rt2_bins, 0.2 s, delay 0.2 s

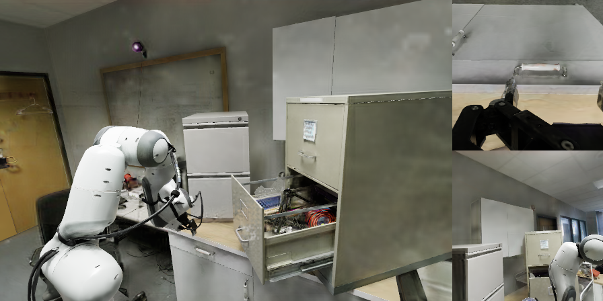R 550 188 112, 34 1 -94, -5 100 0, 88. Camera -173 -562 784, 81 54 -23, 55 -84 -5

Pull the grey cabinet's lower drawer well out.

0 134 124 130 130 130 122 0
